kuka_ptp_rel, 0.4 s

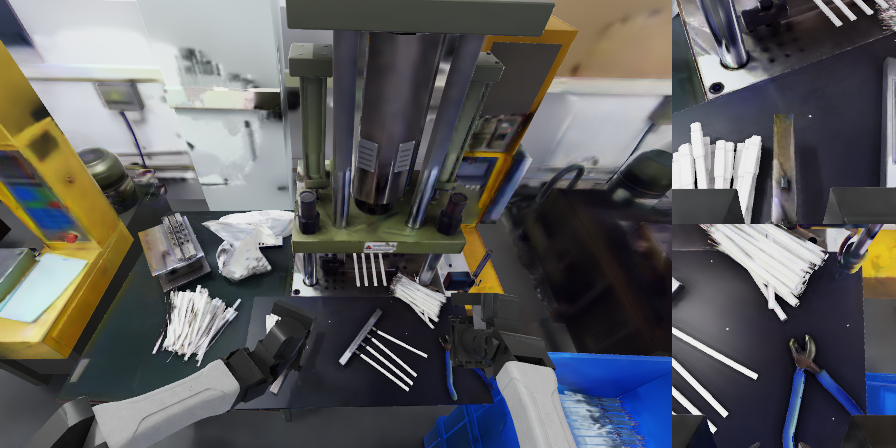R joints -11 61 51 -50 -6 -10, 222 -316 187, 49 0 -87, 0 -100 -1, 27. L joints -47 80 42 -5 -17 -14, 268 58 134, 69 -29 -66, -40 -91 -2, 13. Camera -47 -7 909, 69 -4 -72, -2 -100 3

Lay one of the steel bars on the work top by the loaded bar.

R: GRIP(27.1)
L: PTP_REL {A1 -4.40, A2 4.21, A3 -0.71, A4 5.35, A5 1.05, A6 0.93}
L: GRIP(0.0)
